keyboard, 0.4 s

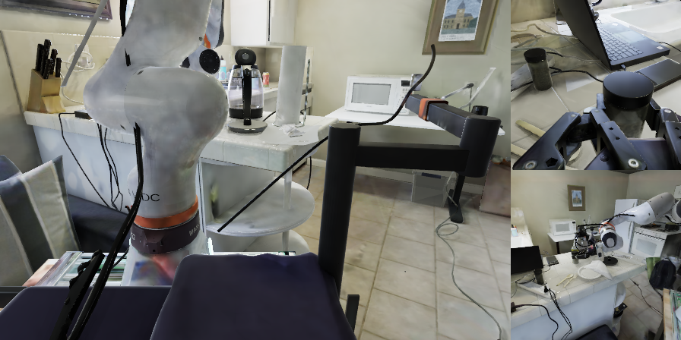R -288 116 1232, -44 33 83, 88 1 47, 43. Camera 239, 0 35 94, 100 0 0

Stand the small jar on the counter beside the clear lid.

> a4 f25 w16 e1 x40
